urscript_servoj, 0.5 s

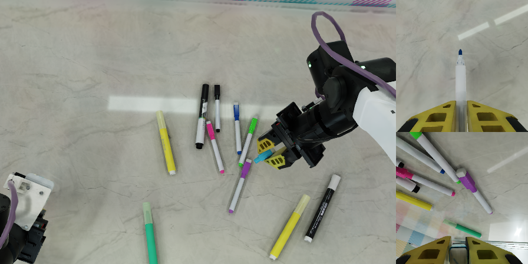R joints 15 121 97 -69 -36 60, 359 -114 96, -18 56 -81, -75 -61 -26, 12. L joints -11 50 28 -31 -12 16, 244 295 98, 60 10 -79, -28 -90 -33, 8. Camera 149 3 755, 35 1 -94, 4 -100 0
servoj([0.2546, 2.1127, 1.6975, -1.1988, -0.6296, 1.0385]) # right
rq_move(223) # right
servoj([-0.1922, 0.8737, 0.4852, -0.5461, -0.2175, 0.2843]) # left
rq_move(232) # left

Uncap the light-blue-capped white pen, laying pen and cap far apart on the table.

servoj([0.1212, 2.1849, 1.7948, -1.3269, -0.4690, 1.1112]) # right
rq_move(255) # right
servoj([0.3598, 1.0948, 0.5252, -0.3880, 0.2626, 0.5492]) # left
rq_move(255) # left
